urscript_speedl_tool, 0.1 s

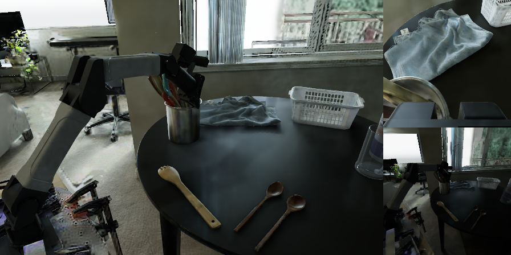R 11 363 880, 49 64 59, 77 0 -64, 4. Camera 518, -1 46 89, 100 2 0

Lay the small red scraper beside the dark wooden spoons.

speedl(in_tool([-0.030, -0.002, -0.028, -0.37, 0.02, 0.29]), a=5)
rq_move(255)
